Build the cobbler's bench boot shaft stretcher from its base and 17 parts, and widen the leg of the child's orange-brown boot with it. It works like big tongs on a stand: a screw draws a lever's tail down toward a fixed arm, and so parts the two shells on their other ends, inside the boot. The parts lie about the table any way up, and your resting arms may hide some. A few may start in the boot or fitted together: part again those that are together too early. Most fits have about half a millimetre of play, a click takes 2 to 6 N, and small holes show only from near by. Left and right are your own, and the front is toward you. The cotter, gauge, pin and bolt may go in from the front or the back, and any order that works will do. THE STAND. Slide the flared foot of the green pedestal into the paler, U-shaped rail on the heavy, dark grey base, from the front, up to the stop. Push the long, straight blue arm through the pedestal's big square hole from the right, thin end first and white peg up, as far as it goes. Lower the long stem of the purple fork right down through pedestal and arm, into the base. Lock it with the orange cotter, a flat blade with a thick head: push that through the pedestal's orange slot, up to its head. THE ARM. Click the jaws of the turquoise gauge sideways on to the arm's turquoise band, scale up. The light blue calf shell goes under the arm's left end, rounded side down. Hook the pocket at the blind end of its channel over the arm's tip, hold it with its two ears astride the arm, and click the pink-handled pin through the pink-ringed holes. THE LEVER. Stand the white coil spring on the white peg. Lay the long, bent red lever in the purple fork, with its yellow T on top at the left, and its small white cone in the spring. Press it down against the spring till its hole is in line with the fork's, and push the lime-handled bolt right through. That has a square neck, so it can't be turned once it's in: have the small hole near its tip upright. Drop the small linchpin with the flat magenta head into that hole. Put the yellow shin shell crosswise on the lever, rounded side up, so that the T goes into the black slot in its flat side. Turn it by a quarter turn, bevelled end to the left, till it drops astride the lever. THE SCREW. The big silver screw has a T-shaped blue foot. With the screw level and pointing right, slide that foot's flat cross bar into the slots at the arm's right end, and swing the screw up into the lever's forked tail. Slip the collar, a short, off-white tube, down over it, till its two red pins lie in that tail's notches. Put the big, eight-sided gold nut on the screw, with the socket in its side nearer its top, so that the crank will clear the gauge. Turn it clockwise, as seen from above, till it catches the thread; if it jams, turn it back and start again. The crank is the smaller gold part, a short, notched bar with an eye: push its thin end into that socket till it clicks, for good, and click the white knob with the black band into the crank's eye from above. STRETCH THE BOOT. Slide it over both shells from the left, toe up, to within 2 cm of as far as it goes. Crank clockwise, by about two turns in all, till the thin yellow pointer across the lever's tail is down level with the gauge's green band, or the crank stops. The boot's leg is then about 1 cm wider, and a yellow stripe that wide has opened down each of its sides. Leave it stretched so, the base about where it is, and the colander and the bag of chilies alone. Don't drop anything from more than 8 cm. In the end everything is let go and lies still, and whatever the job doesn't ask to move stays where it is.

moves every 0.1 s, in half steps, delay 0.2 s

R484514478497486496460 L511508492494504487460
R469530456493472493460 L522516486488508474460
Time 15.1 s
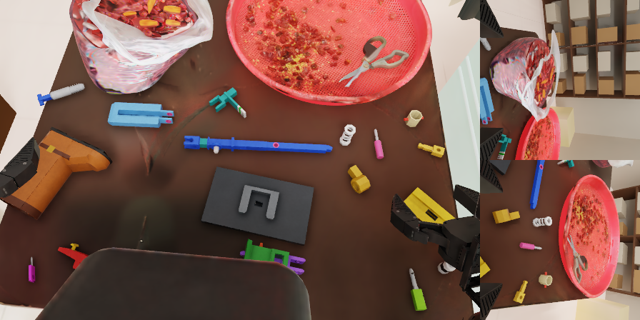C563 R579675323487557581599501516108e560662198 L407643339531525592595501467108e401662206

R461528460489468492460 L520520485485508470460
R452512475489466492468e569460477 L520518485485506470460e489492494
R443496487493464491484e578464494 L518518485485506470460e484486486
R444494489492464489493 L515526481483508470471
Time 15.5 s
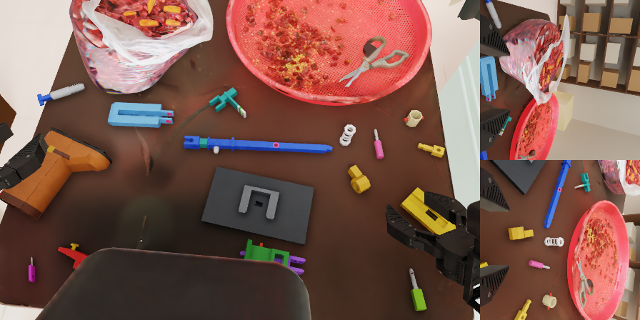C563 R572679317474562574594498535068e565657191 L412646336542526587591480463066e402663207

R440492491493464491500 L518524483485508470484
R438490494493464491500 L520520485487506470495
R438490494493464491500 L522520484485508468500e490490489
R438490494493464491500 L520520485485508468500e480484487
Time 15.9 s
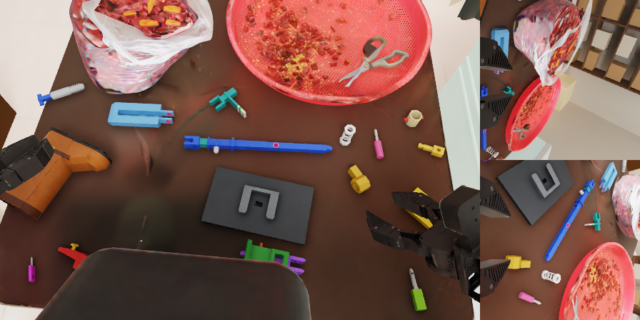C563 R560678315460568562582495558057e580651193 L417650332553524581581456461032e401662206

R440492491493464491500 L520528483483508470500
R440492489493464491500 L524526484483508470500
R439498485493464491500 L524524484483508470500
R438502481493464491500 L524522484485508468500e484486486
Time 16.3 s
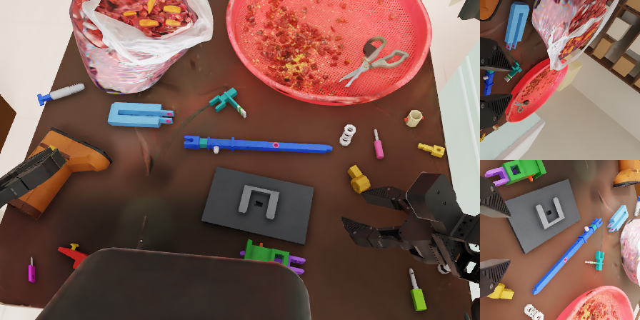C563 R547677312450574546564495577057e593646203 L422653328563519575566435462032e400661205

R441514471493466491500 L522520484485508468500e479480481
R445520462493466493500 L522530482483510472500
R463514473495478495500 L515520490489506483500
R473522470497484494500 L513514492492504485500
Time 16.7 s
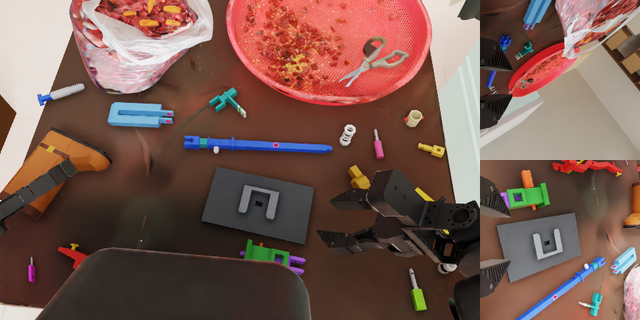C563 R535678307445579528542497591057e602640213 L427657325571511570547418466032e398659204

R469532458497480496500 L515512490491506481500e480484489
R466538451493480497500 L517514489491506481500e475480486
R481528467495488497500 L513516490492504489500
R483524482498492498500e510486511 L509510493494504489500
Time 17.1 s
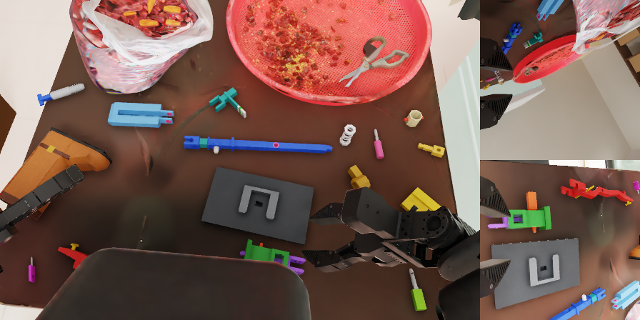C563 R529682301445581520530498595057e605637215 L430658324574506567536412469032e397659203

R480526489e508492513 L507508493494504489500
R482526491498496498500 L509508494494502491500e483486493
R485520492 L507506495495502493500e480484491
R489516496500496498500 L507510493495504495500
